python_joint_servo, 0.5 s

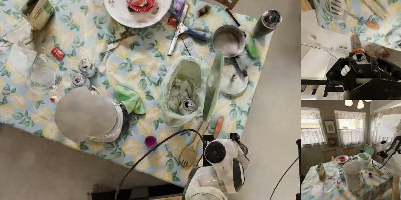R joints -20 11 -33 -141 -58 165 100, 313 -437 200, -4 -47 -88, 99 -11 1, 57. Camera 367 -67 1544, 14 -2 -99, -10 -99 1
arm.servo_j([-0.354, 0.189, -0.584, -2.464, -1.012, 2.881, 1.746])
arm.gripper.move(0.057)

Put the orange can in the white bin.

arm.servo_j([-0.341, 0.041, -0.568, -2.549, -0.980, 2.791, 1.680])
arm.gripper.move(0.056)
